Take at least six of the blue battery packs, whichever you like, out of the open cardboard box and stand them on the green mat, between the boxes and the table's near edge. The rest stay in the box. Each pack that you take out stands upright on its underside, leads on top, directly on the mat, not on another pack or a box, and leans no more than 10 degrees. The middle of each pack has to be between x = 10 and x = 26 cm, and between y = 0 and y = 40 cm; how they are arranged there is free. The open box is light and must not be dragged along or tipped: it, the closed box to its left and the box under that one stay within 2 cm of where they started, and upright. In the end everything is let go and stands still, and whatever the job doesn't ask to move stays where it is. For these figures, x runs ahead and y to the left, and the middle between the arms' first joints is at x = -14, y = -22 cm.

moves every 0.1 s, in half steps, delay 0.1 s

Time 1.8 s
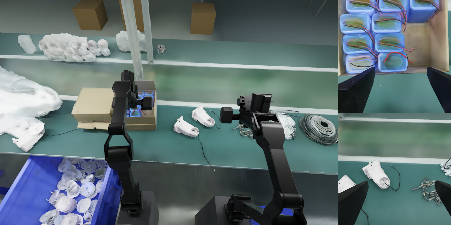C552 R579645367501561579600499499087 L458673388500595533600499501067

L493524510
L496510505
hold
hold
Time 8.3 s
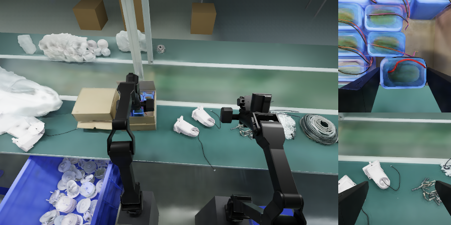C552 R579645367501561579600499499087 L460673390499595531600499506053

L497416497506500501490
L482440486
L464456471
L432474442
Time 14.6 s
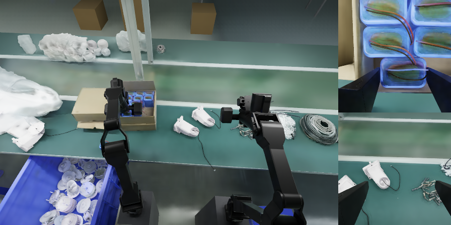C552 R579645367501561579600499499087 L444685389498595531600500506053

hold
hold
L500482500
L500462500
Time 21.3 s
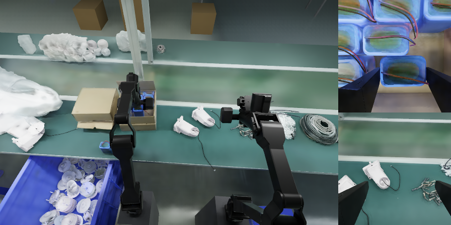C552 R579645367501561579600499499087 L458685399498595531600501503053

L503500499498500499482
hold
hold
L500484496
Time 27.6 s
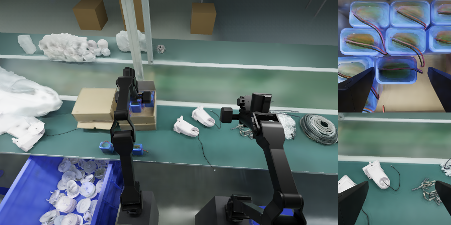C552 R579645367501561579600499499087 L455683409499593537600500502069

L512508498
L522502501
L517506501
L511512500
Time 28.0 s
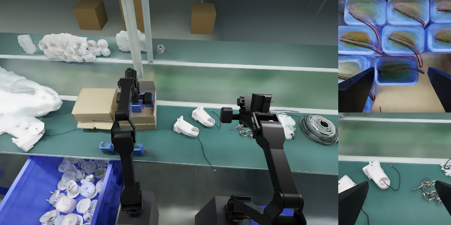C552 R579645367501561579600499499087 L457684409498593537600501503069

L504510500501500498465
L502506501501500498465
L502502501501500498478
L503500499500502500482
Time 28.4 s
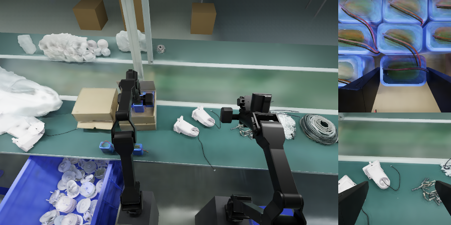C552 R579645367501561579600499499087 L457685409499593537600500503053

L500500500500500500482
L502500501500500500482
L502484490
L502468479
L501430457
L501400442
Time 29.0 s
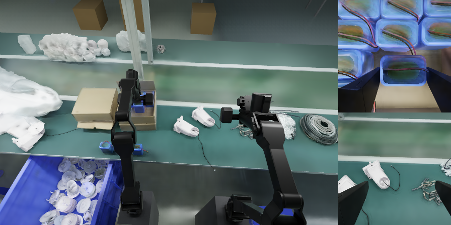C552 R579645367501561579600499499087 L458680404499593536600500503053

L496394435
L491402435
L463432436
L438458436
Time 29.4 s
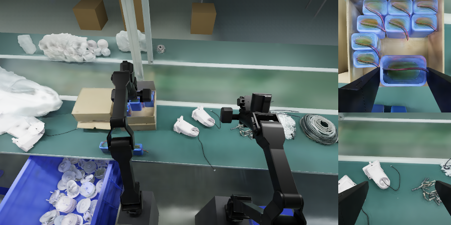C552 R579645367501561579600499499087 L456660392500593537600499503053

L408488431500502500490
L394504428500504500490
L392528427502506501490
L397546431502506501490
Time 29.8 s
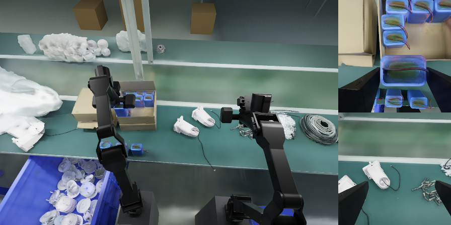C552 R579645367501561579600499499087 L435661377501593537600498501053

L414572443500506500490
L426592450500506500490
L448608464
L465614476
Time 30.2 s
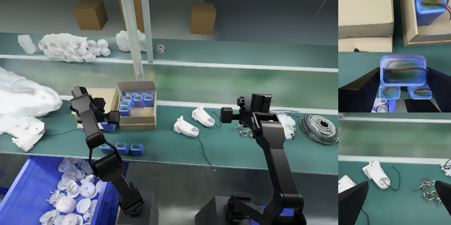C552 R579645367501561579600499499087 L421679366504593537600497497053

L480604487
L490592493
L494572498
L497556501
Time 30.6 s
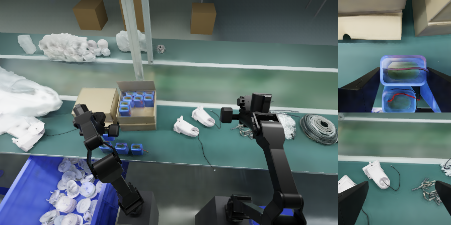C552 R579645367501561579600499499087 L419698364504593537600497497053

L497536501
L497524501
L498512499502500501517
L498508499502500501517
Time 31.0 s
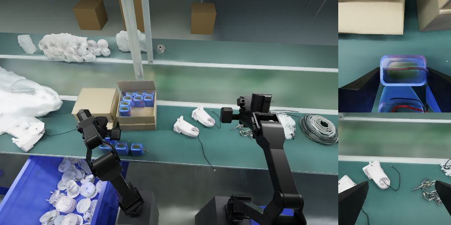C552 R579645367501561579600499499087 L419704364504593538600497497054

L500502500500500500515
hold
hold
hold
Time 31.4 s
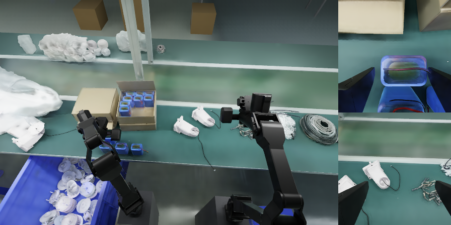C552 R579645367501561579600499499087 L419704364504592538600497497069

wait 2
L501480503
L502462505
L509420515
L515390522
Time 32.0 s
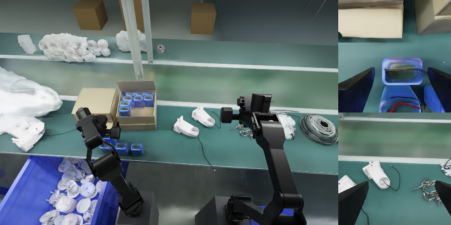C552 R579645367501561579600499499087 L419696366504592538600497497069

L532380542504500502489
L544392559504500500489
L560416583509500500500
L565436596511498500500
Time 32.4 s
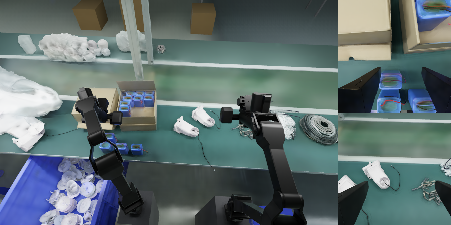C552 R579645367501561579600499499087 L427674378503591541600498497059

L574466604511498500500
L577482608512496498500
L576498605512498498500
L573500604509498500500
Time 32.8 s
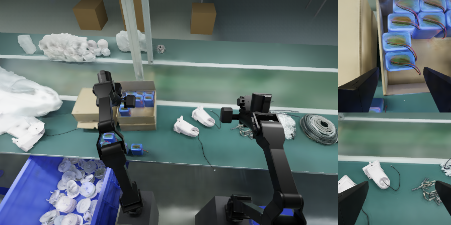C552 R579645367501561579600499499087 L442671399502588548600498499058

L564506589
L554512576502500501500
L541522557
L529528543
